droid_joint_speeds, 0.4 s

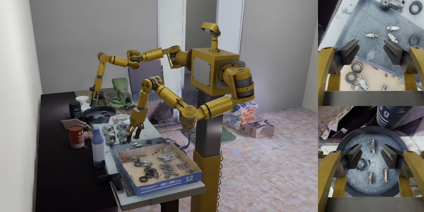R joints -19 52 62 -43 39 91 2, 700 -469 105, 30 0 -95, 1 -100 0, 43. L joints 17 79 -36 -67 -59 95 1, 554 163 94, 16 -28 -95, -88 -48 -1, 55. Camera 936 1678 869, -32 -88 -34, -94 34 0

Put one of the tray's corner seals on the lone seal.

[0.02, -0.16, -0.04, -0.44, 0.15, 0.34, 0.19, 0.52, 0.50, -0.52, -0.25, -1.16, 0.40, 0.18, -1.07, 0.47]
